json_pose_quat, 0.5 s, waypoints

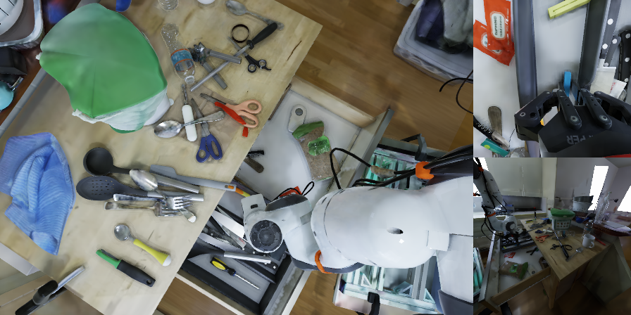R 412 105 -165, 0 0 -100, 27 96 0, 23. Camera 497 25 754, 3 -12 -99, -97 -26 0
{"arm": {"position": [0.412, 0.105, -0.165], "rotation": [0.001, 0.135, 0.991, 0.000], "gripper": 0.023}}

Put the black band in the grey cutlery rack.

{"arm": {"position": [0.410, 0.102, -0.120], "rotation": [0.000, 0.134, 0.991, -0.003]}}
